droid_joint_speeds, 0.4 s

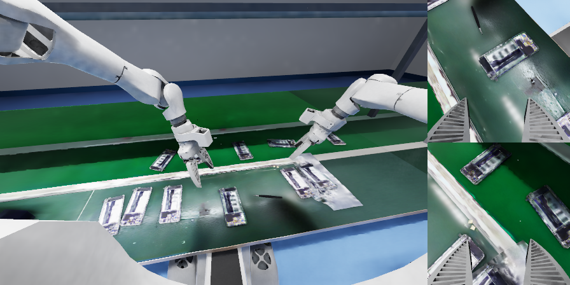R joints -16 -59 -72 -69 21 -35 68, 366 -352 80, 20 32 -92, 85 -53 0, 100. L joints -32 31 145 -93 -53 0 -48, 205 76 82, -15 -33 -93, -91 41 1, 99. Base. Camera -235 26 572, 81 2 -59, 2 -100 -1

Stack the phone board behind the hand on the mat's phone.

[0.00, 0.00, 0.00, 0.00, 0.00, 0.00, 0.00, 0.16, -0.13, 0.25, 0.10, -0.18, -0.33, 0.45, 0.28, 0.16, 0.000, 0.000, 0.000]
